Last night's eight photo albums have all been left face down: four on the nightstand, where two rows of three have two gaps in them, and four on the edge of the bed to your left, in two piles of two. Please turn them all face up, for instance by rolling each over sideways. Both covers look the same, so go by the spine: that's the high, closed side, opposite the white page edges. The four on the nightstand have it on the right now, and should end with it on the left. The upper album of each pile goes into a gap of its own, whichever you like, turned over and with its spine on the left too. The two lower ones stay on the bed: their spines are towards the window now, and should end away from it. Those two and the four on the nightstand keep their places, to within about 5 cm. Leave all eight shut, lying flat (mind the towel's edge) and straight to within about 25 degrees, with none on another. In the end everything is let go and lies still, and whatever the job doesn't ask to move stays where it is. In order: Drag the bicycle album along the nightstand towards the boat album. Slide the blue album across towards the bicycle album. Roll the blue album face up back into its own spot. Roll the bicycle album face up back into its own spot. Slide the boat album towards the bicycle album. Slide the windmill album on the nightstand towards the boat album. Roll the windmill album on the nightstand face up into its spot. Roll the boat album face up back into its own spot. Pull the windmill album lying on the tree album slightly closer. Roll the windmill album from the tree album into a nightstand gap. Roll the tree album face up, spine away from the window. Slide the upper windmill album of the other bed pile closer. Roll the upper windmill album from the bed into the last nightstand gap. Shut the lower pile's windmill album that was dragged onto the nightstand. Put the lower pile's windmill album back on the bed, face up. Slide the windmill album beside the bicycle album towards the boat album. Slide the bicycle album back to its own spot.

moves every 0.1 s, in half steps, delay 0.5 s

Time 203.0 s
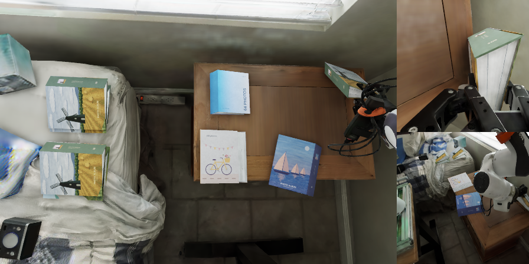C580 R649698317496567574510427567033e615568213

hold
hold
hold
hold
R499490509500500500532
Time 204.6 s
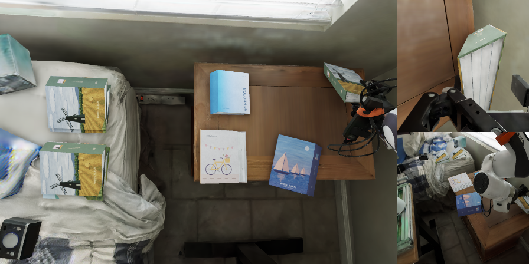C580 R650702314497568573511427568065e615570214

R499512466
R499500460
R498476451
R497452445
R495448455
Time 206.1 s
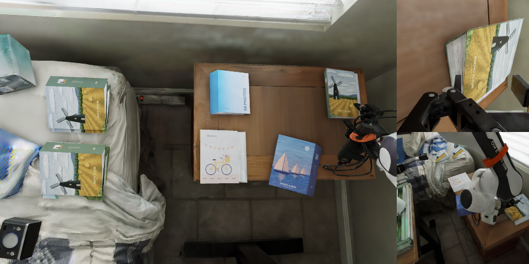C580 R651711299497568573510427568065e617569212

hold
R496504501
R498504501
R498504501
R500504500
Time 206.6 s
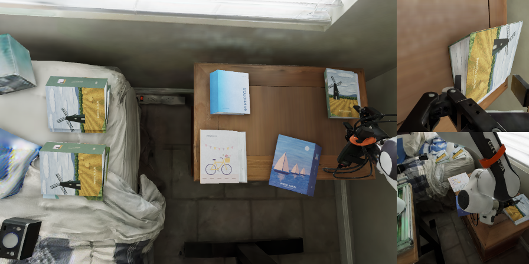C580 R650710298496567574510427567065e617567211

R502504499
R502504499
R501504502
R501504502
R501504502
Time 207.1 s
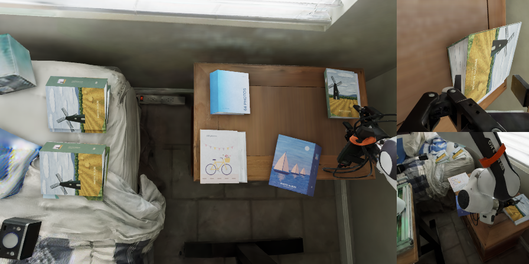C580 R650710298496567574510427567065e617567211

R501504502
R501504502
R488504453496492495523
R475504405491484493523
R460502350487476490521
R453490316487472488511
R446480300491472488500
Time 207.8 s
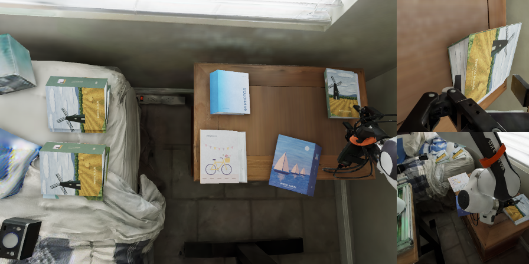C580 R650710298496567574510427567065e617567211

R439472294494472490500
R432480297497478493500
R426488299498482494500
R413504315503494501500
R402516330506506504500
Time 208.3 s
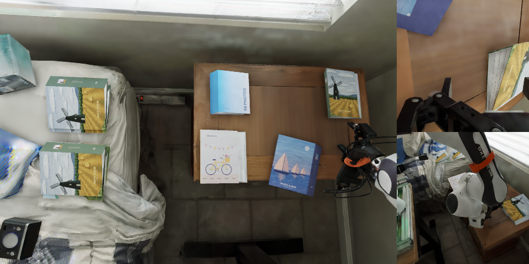C580 R644715275490574566496433574087e618562208

R383516390516524513500e498512512
R367516441523538521500e497534529
R379514494526540517500
R394516525527536513500
R441514526517524504500
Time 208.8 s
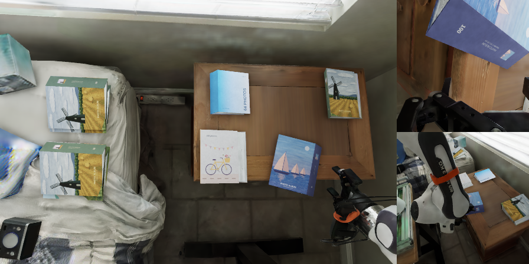C580 R628718239483577562488436576087e618556203

R479512517508514499500
R509510505502508495500
R523506504501506493500
R523504504501506493500
R524506501501506493500
